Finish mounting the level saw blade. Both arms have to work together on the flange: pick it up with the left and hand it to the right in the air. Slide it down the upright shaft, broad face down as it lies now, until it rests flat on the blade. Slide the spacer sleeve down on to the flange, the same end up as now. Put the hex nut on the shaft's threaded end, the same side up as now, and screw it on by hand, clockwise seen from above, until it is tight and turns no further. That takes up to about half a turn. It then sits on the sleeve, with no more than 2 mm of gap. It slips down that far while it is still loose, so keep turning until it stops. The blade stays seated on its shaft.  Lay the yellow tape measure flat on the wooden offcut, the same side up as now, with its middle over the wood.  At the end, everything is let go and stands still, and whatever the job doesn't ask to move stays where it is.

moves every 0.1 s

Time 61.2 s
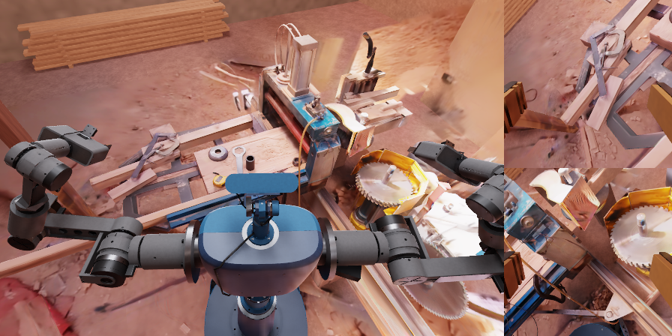C550 R623651390497561579586541471069 L378651405497561579587541471068

R485500509499498504500 L507508508499499499500
R470500518498497508500 L515514517498498498500
R455504524496496512500 L522522525496497498500
R443507528494495515500 L527527530495497497500
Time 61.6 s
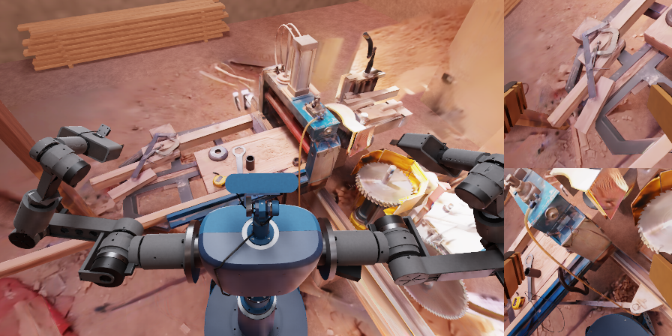C550 R608652398483563576580553474069 L385659413497565576590535473068

R439509525491494516500 L528529532495497497500
R439512522490494518500 L529529532495497497500
R438514518489495519495 L529529532494497497494
R437515515487496520495 L529529532494497498494
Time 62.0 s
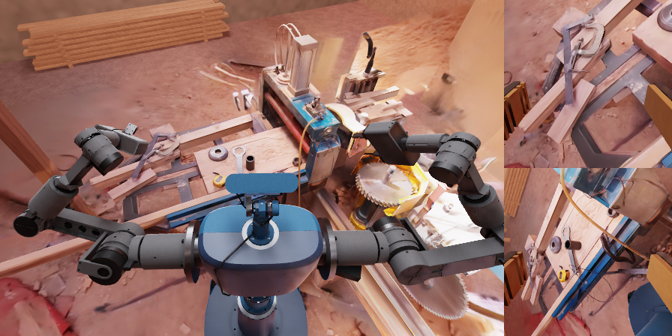C550 R580656407458565564565570471066 L397672426497572569593528475064

R436515511484497521500 L529529531495497498500
R436516508482498521500 L529529531495497497500
R435516505480498522495 L529529532495497497500
R435515502477499524495 L530529532495498497500
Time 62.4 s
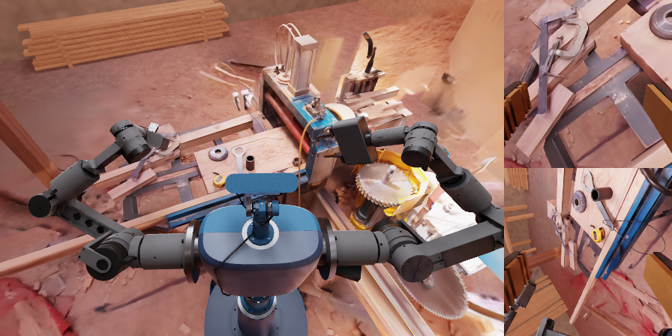C550 R552663410434562543540577451062 L409685440497578563595521478063

R435514499473501526500 L530530532495498497495
R434512498470502527500 L530530531495497497495
R437509499466504528495 L531530531495497497500
R440508499463505528495 L531530532495497497500
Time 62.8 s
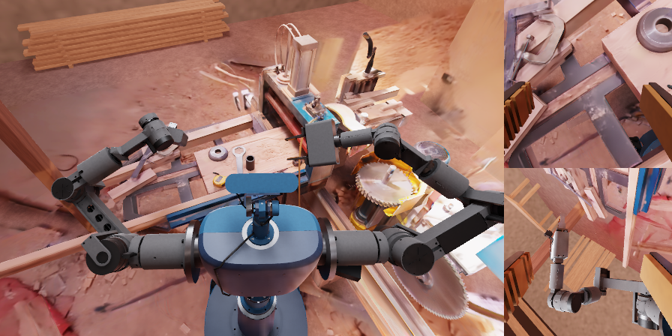C550 R524666410412543522506554416058 L421698453498583556597514483059

R447507503461506527500 L531530531495497496500
R452506506459507527500 L531530531495497496500
R460507511458509526495 L531530531495498497494
R466509515457509524495 L531530531495498497494
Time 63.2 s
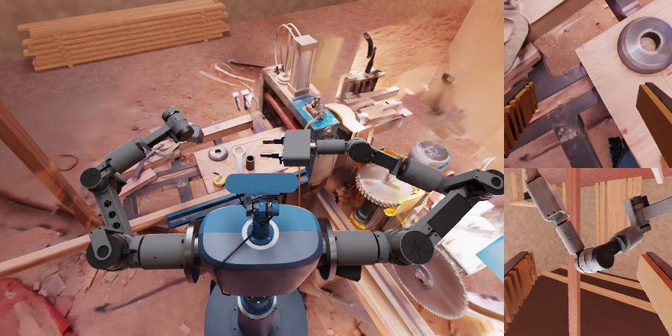C550 R504668414402514515484492402055 L433711467501587549599507487055

R472514519456510523500 L530530530495497497500
R477519523455511522500 L530531528496497497500
R484527525455513521495 L528532525497498497500
R488534526455514521495 L525533523497499498500
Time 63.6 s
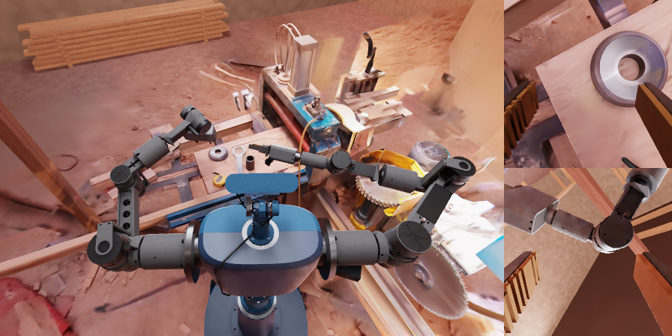C550 R496677426405495531482426435051 L444725479503590543600501492054

R493543525455515520500 L520533518498499499500
R497550523456515518500 L516534513
R500547517464512514495 L510528509
R501541510472510511500 L507522506
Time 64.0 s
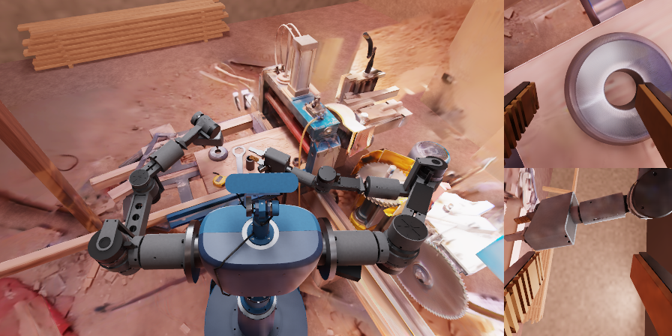C550 R496697434415498553497400491047 L449738484503591542600500493054

R501522504485506505500 L505511503
R499506499497501501500 L503503501
L502500501
L502500501
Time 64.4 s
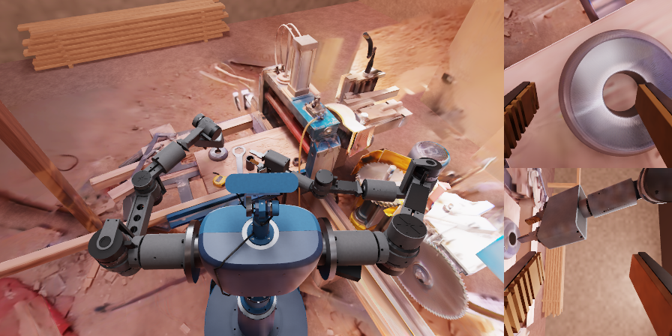C550 R496700435417500556499400499047 L449740485503591541600500493054

hold
R498500499
hold
hold
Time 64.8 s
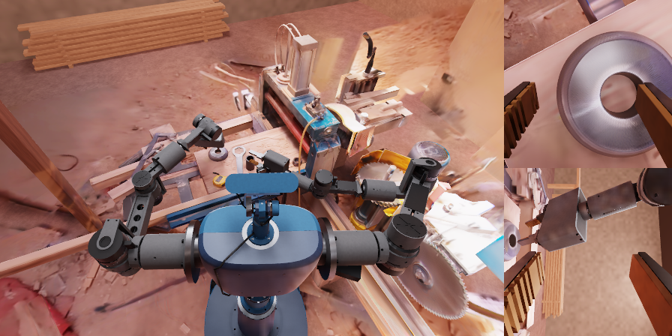C550 R496700435417500556500400499047 L450740485503591542600500492054

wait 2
L498503501
L497507501
L497511501
L497513502
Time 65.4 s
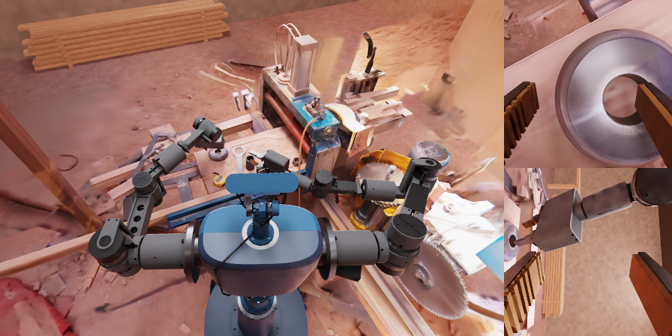C550 R496700435417500556500400499047 L450743485503591542600500492054

L498512502
L500511502
L500509502
L500507501
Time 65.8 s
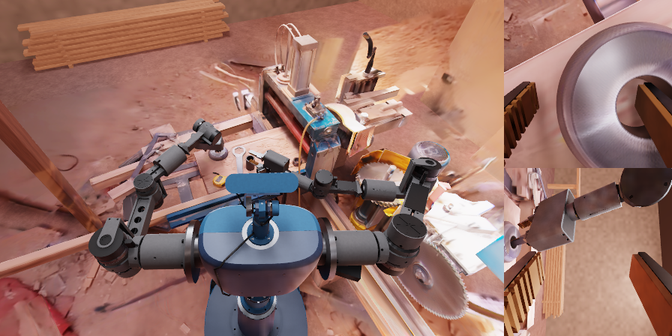C550 R496700435417500556500400499047 L448746487503590543600501492054

L500505500499500500460
L500502500499500499460
L500500500500500500462
L500500500500500500462
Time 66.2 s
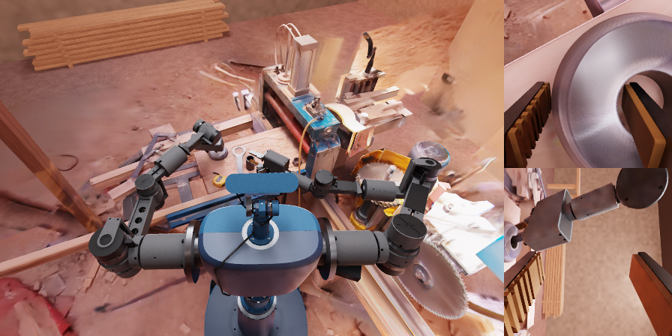C550 R496700435417500556500400499047 L448748487503591542600500492039

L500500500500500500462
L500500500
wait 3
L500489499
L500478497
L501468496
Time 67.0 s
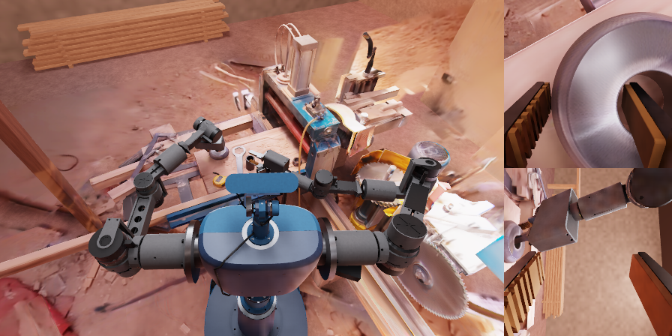C550 R496700435417500556500400499047 L450742485503591541600500491026

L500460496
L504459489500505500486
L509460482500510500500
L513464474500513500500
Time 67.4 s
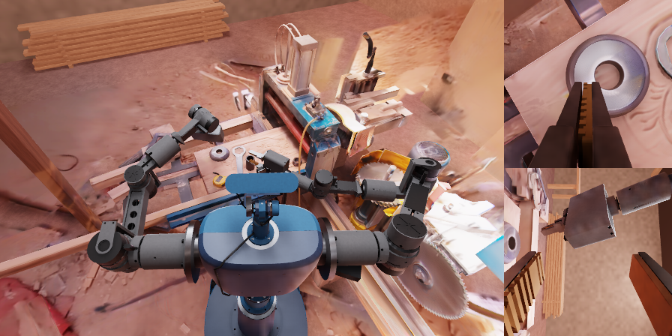C550 R496700435417500556500400499047 L452725479508591541598500482000

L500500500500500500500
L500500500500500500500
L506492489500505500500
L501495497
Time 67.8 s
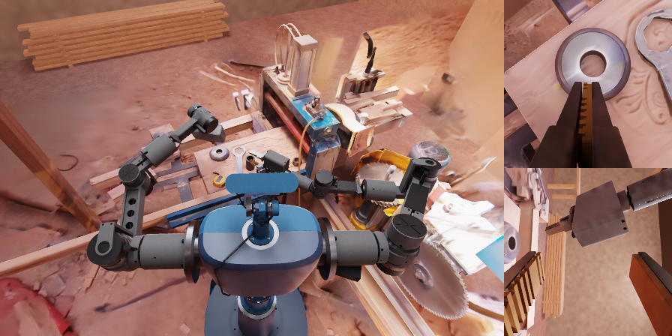C550 R496700435417500556500400499047 L454722477509591541598500478000

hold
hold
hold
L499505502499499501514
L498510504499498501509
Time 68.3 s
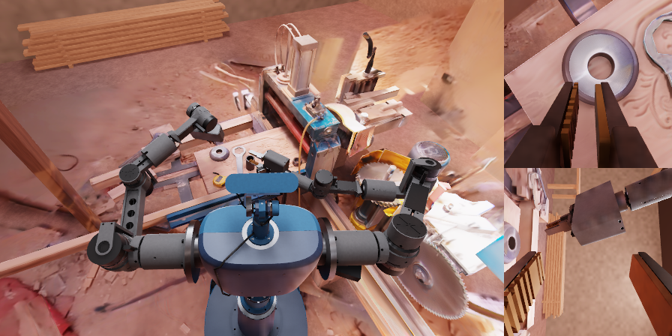C550 R496700435417500556500400499047 L452724478508591541598500480009

L498515506500498500510
L497518508500498500510
L497519509499497500515
L497519508499497500513
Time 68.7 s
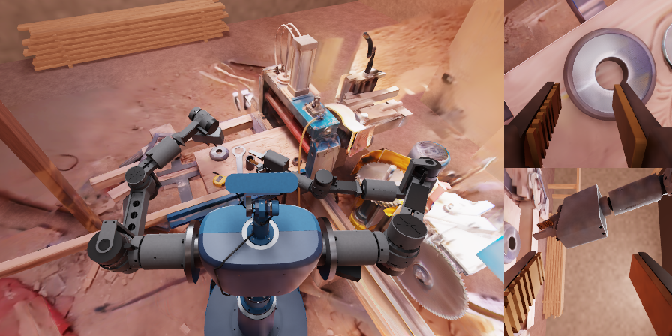C550 R496700435417500556500400499047 L451731481507591540599500484030

L497519508500497500515
L497519508500497501513
L498516506499498501511
L499512505499499500508
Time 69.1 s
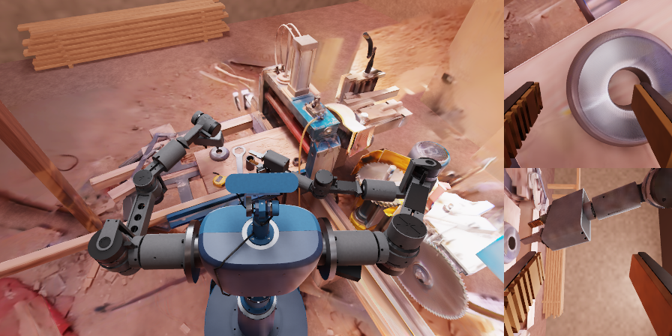C550 R496700435417500556500400499047 L450739485504592540599500488051

L500506503
hold
hold
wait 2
L500504500
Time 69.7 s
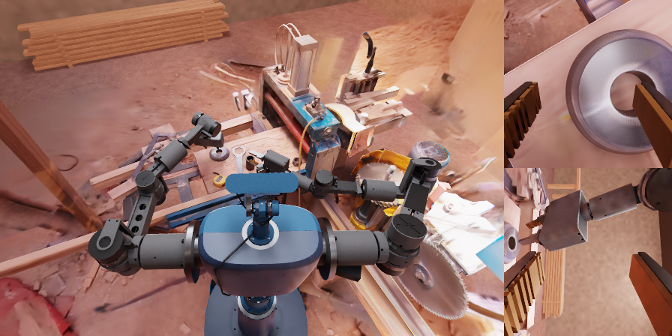C550 R496700435417500556500400499047 L450740485504592540599500488052

L501509500
L501512500
L501513500
L501513501
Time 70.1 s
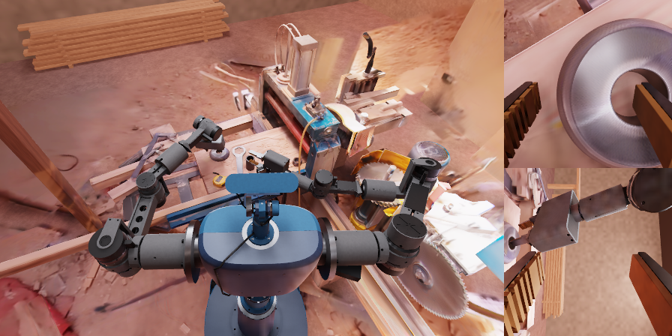C550 R496700435417500556500400499047 L450745485505592539599500488052

L500512502
L500509502
L501508501
L501504501500500500460
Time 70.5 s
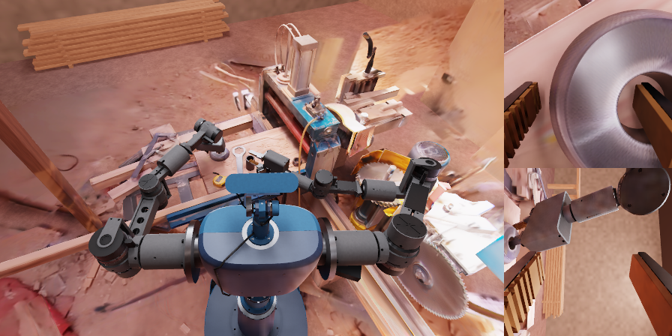C550 R496700435417500556500400499047 L451748486505592540599500488049

L500500501500500500460
L500501500500500500460
L499501500500500500460
L500500500500500500461
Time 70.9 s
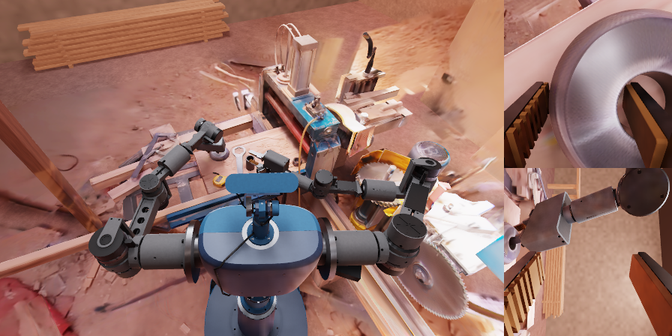C550 R496700435417500556500400499047 L450748486504592540599501488040

L500500499500500500461
L500501499500500500461
hold
hold
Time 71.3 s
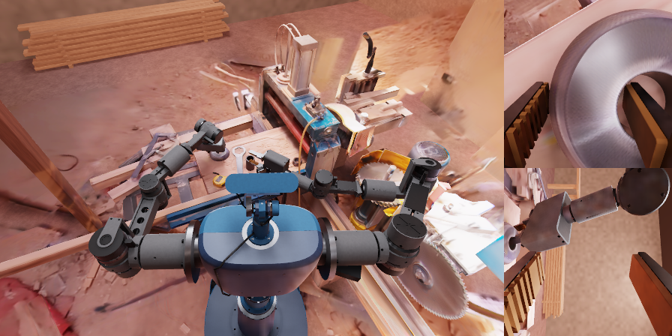C550 R496700435417500556500400499047 L450748486504592540599501489040

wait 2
L500489499
L500478498
L499468496
L500460496
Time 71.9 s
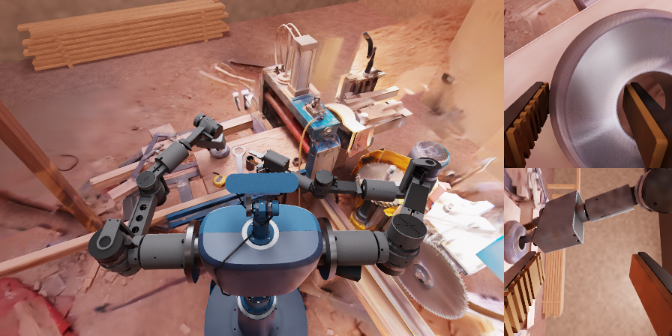C550 R496700435417500556500400499047 L451739484505592538599500487040

L504458490501504500490
L508459483501508500490
L511463475500512500490
L516467469500516500490
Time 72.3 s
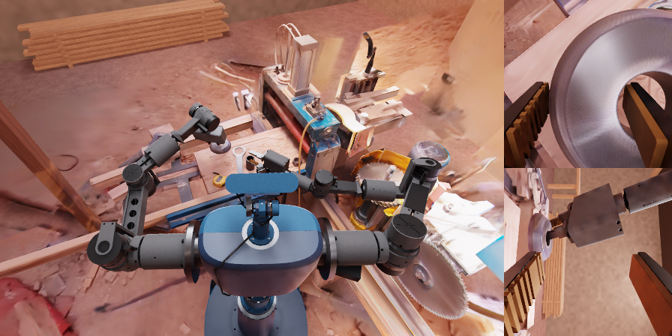C550 R496700435417500556500400499047 L456723474510592538596501472040

L516468468500516500490
L517468467500516500490
L518468466500517499490
L518469466500517499490
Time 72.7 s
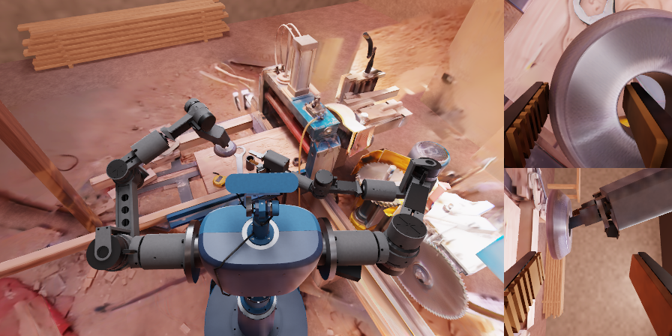C550 R496700435417500556500400499047 L464710459520592533585500447040

L514474473501514500490
L511479479501511500490
L505489489500505499490
L501497498
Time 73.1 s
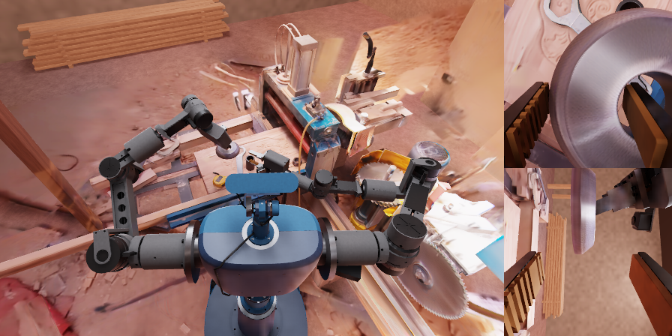C550 R496700435417500556500400499047 L468703451525592530577500436040

hold
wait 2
R492500502
R483500505
R474500507
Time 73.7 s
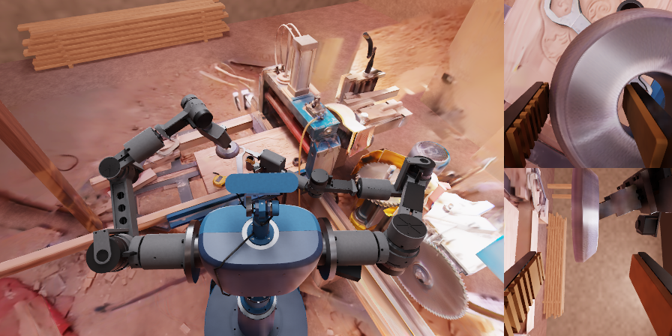C550 R491701437417500556500400500047 L468703452525592530577500436040

R469500509
R472500509
R476500510
R482500509500499500490
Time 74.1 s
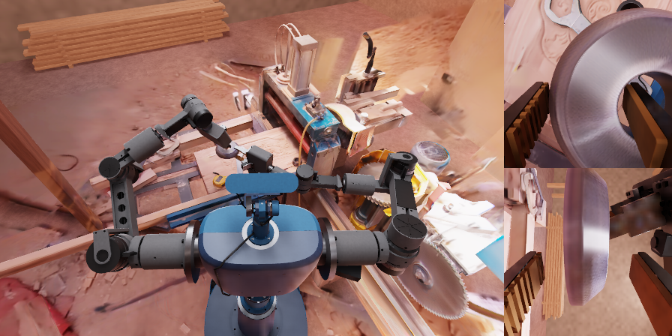C550 R480701442417500556500400499043 L468703452525592530577500436040

R487499506500499500490
R493500504500500500483
R497500501500500500485
R499500500500500500473
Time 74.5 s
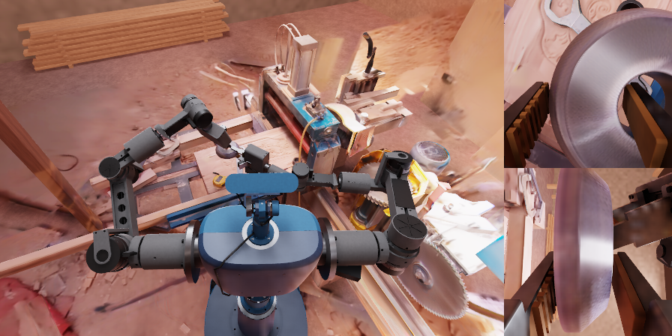C550 R477701443417500556500400499023 L468703452525592530577500437040

R499500500500500500476
R499500500500500500481
R500500500500500500480
R500500500500500500480
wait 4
L500500500500500500514
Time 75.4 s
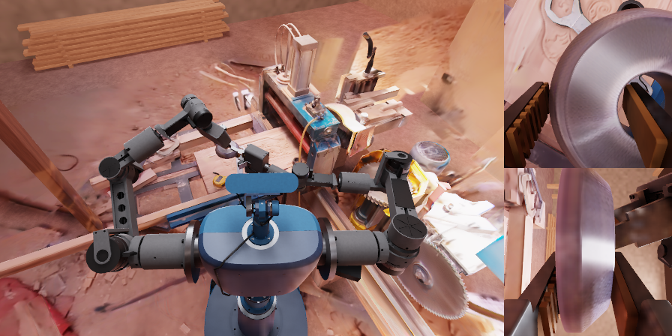C550 R477701443417500556500400500021 L468703452525592531577500437042

L500500500500500500511
L500500500500500500505
hold
hold
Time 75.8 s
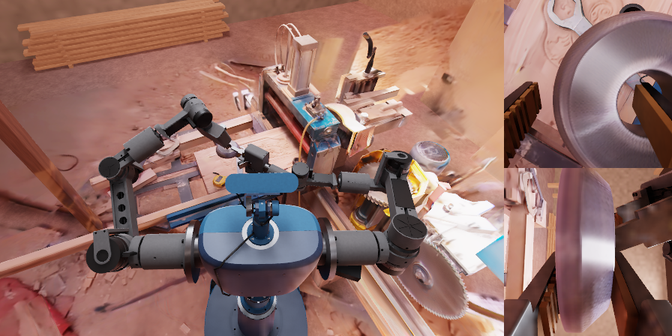C550 R477702444417500556500400500021 L468702452525592531578500437051

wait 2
L499491499
L499482498
L493475498503503497500
L487471497505506495500
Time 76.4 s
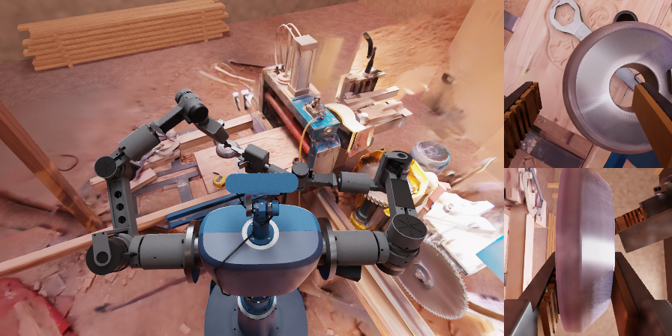C550 R477702444417500556500400500021 L465694451528590533575500434051

R513489503500504500490 L482478498507509492506
R526478506500509500490 L480486498509511489506
R538467509500513500490 L477489499508510489506
R547459512500516500490 L477489499508510489505
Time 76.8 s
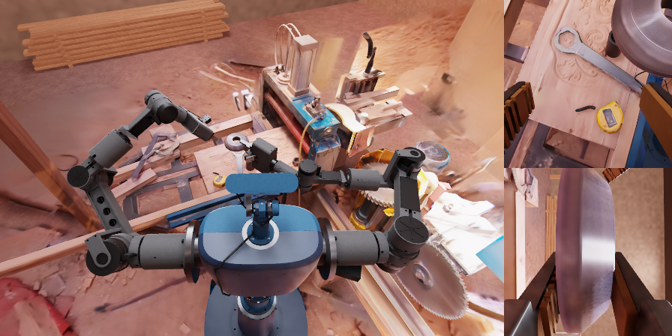C550 R489691446426501567500400501021 L457687451547580538563499422060

R550456512500516500490 L478489499509511489506
R550457512500516500490 L478489499509511489505
R552459512501517500490 L482491499507508490500
R553460510501518500490 L486494499505506492500
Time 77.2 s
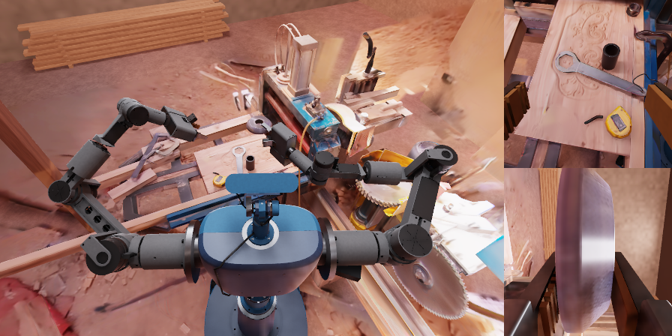C550 R511673450445501583500400501021 L449683450564567538550501413065

R557464509500519500490 L493497499502503496500
R559468508500519500490 L497499500
R561474507501520500490
R564478506501522500490
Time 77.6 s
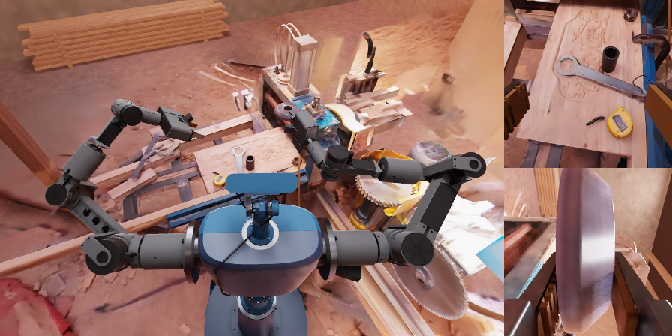C550 R537661453473501596500400501021 L447682450566564538549500413065

R565484504500522500490
R565488502500522500490
R567493501500522500490
R567495500500522500490
